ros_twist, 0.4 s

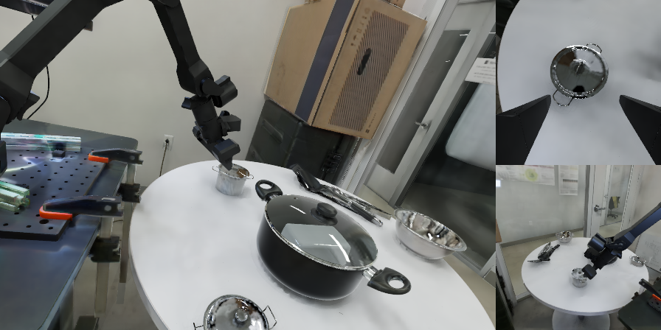R 457 219 105, 54 8 -84, 15 -99 0, 86. Camera 172 -444 391, 46 81 -36, 88 -38 27

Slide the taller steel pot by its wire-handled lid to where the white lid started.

twist: {linear: {x: -0.020, y: -0.177, z: 0.189}, angular: {x: -0.10, y: 0.27, z: 0.10}}
gripper: {position: 0.086}
